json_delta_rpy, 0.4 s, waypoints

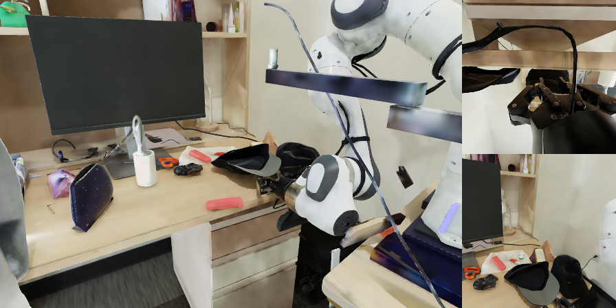R 482 120 39, 95 -28 -11, 28 96 -5, 44. Camera -75 752 446, 70 -61 -37, -65 -76 0

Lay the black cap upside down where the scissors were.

{"arm": {"position": {"x": 5.9, "y": -0.9, "z": 2.3}, "rotation": {"roll": 0.1, "pitch": -0.9, "yaw": 0.5}}}
